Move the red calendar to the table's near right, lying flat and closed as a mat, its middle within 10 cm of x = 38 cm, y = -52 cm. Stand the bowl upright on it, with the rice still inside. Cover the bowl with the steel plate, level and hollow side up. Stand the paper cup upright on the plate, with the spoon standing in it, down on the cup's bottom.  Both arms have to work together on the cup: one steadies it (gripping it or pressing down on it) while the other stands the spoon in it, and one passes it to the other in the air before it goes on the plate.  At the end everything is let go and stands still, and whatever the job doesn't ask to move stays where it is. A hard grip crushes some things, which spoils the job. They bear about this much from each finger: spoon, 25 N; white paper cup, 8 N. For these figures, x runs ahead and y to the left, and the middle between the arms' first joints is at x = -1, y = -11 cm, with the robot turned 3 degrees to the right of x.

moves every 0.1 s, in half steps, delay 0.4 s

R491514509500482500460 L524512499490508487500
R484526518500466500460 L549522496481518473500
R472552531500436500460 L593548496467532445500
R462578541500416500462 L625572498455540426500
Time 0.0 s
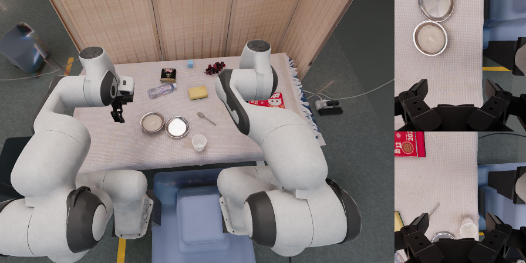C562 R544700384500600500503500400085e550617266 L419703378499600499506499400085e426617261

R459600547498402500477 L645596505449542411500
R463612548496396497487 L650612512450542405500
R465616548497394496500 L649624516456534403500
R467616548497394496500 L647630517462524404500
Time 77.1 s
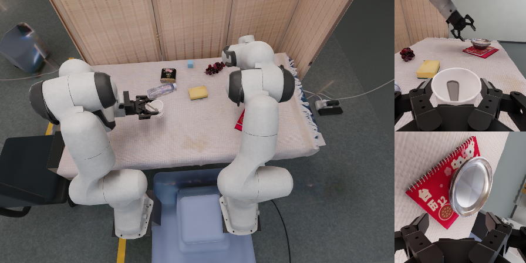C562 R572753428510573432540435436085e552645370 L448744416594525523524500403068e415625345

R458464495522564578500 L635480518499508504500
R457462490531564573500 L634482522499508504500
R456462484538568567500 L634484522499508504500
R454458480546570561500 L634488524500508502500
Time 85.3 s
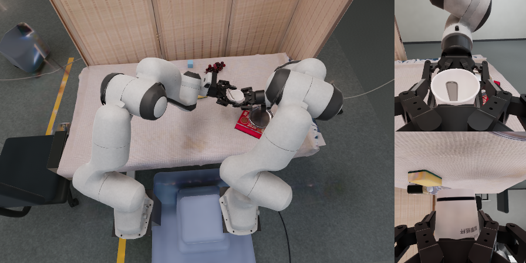C562 R547747428405530509491500400061e577634354 L551737428596527491491499400085e449639355

R545498480500510500500 L351438500
R581494464498520500500 L349450500
R609490450498528500500 L355460497
R625486436498532500500 L386468495
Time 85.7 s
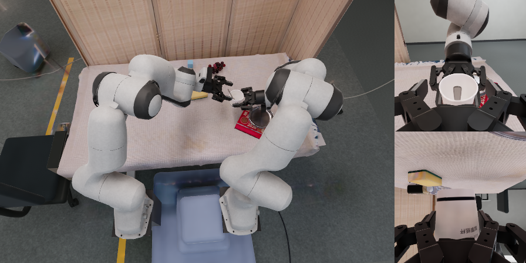C562 R547747428405530509491500400061e578634354 L542729430596527491491500400085e445635353

R628480430500534500500 L412474494
R622482429502534500500 L453482492
R616488433504534499500 L481486491
R586508447504528497500 L499490492
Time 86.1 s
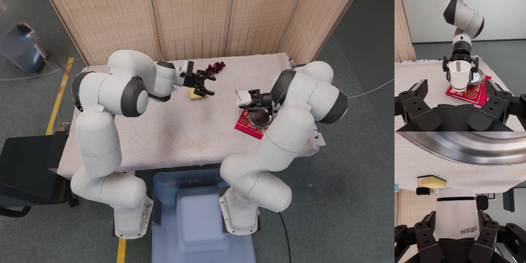C562 R559748426406530517482498402061e581634351 L520722432596527491491500400085e436628348

R556526459504524497500 L503492492
R520534474504514497500 L503492492
R498542486503506496500 L503492492
R491542495 L503492494
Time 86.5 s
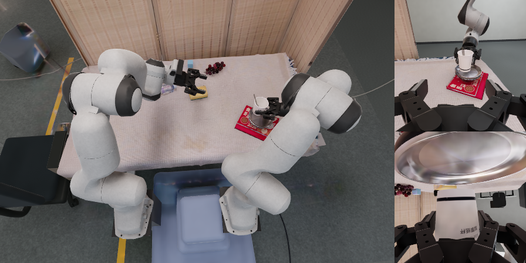C562 R580748417410529532465495406061e588633345 L511721432596527492492499400085e432626347

R490538497 L503494496
R492528501505500495500 L500496498
R496520503505500495500
R497514504505500495500
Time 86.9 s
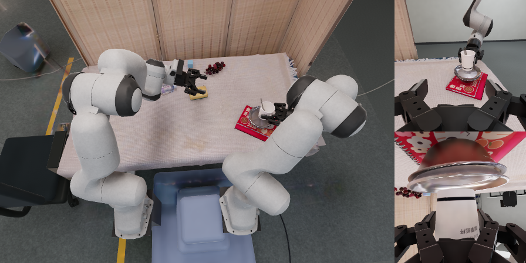C562 R586751413413528539458495409061e590634343 L511720431596527491491499400085e433626346

R497512504503500494500
R497510504503500492500
R497512504503500492500
R498510502503500494500
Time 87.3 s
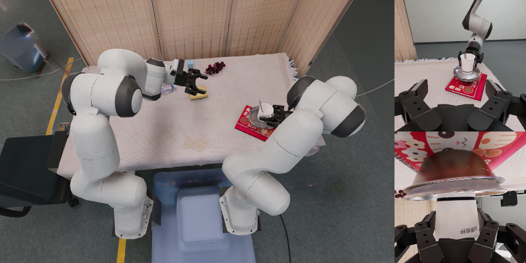C562 R585754412412528540458495410061e592636345 L511719431596527491491500400085e433626346

R496506499
R496504497
R499502496
R501502494
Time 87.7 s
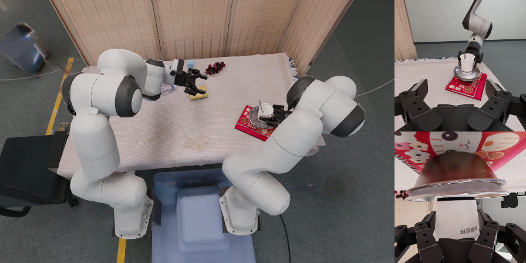C562 R585754413413529540457496410061e591636345 L511719431596527491491499400085e433626346

R501502494500500500524
R499502494500500500524
R499502496500500500523
R498500498500500500510
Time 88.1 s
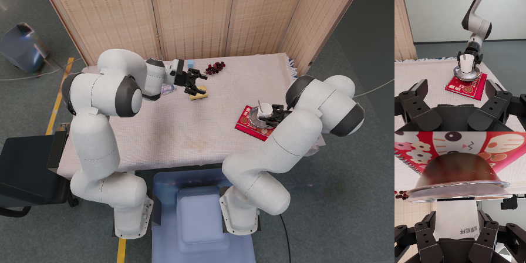C562 R585755413413530540458498409061e591636345 L511719431596527491491499400085e433626346

R500498498
R504498499
R521492491
R539484483
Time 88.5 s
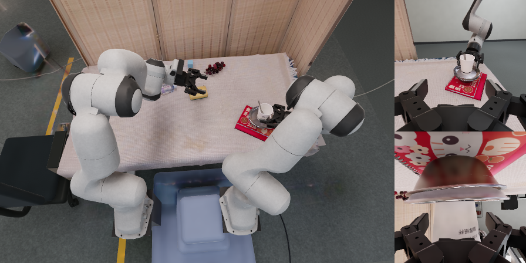C562 R585756413413530540457498410085e591636345 L511719431596527491491499400085e433626346

R569472467
R595456456
R616442443
R628432434500494502500
R611434440498492502500
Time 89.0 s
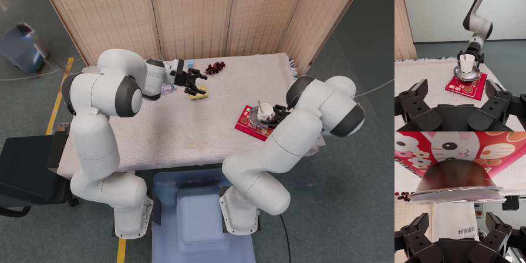C562 R587756412414530541456498410085e592636345 L511719431596527491491499400085e433626346

R590440447494492503500
R551458464492492503500
R523474479492490503500
R504486484492490501500
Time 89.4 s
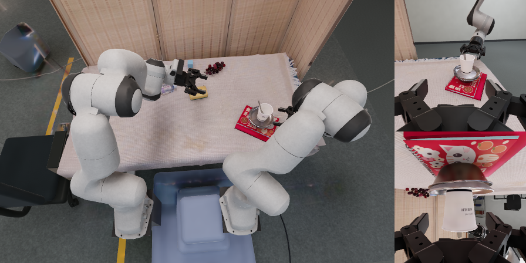C562 R603749405415529544454501411085e595636341 L511719431596527491491499400085e433626346

R498490486492490501500
R498492486492490501500
R498492486492490501500
R500490488492492501500
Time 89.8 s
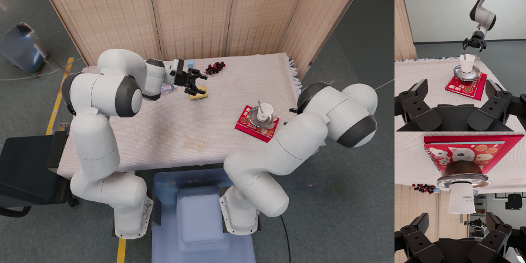C562 R612744402415528545453501412085e597636338 L511719431596527491491499400085e433626346

R503490492494494501500
R503492494
R503494496
R503498496
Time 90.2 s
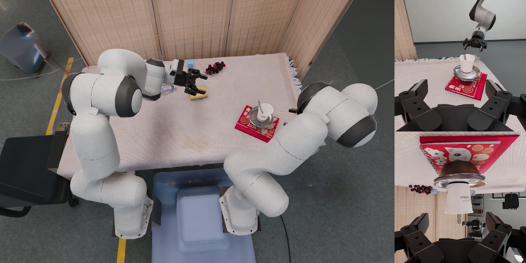C562 R611744401414529542456499410085e597636338 L511719431596527491491499400085e433626346

hold
hold
hold
hold
